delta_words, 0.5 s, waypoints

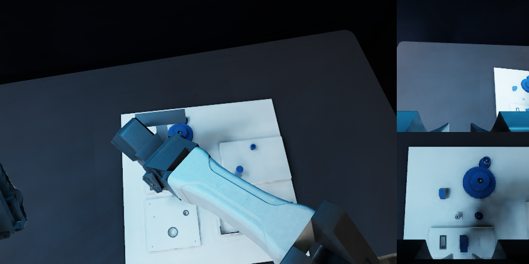R -58 713 217, -5 91 42, 99 0 12, 27. L -287 518 126, -19 63 75, 97 1 23, 31. Camera 769, 0 91 42, 100 0 0

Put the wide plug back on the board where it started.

R down 19 away 12 tipaway 0 open 1 L right 0 close 1
